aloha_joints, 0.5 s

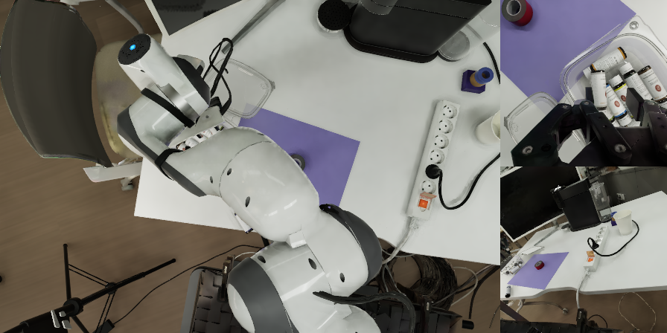R joints 15 46 28 -88 -28 106 21, 504 340 113, -19 -31 -93, -53 83 -17, 45. Camera 328 192 1159, 10 3 -99, 17 -99 -1
[0.255, 0.794, 0.496, -1.532, -0.484, 1.854, 0.371, 0.50]

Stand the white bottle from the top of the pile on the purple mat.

[0.295, 0.884, 0.476, -1.414, -0.515, 1.790, 0.305, 0.50]
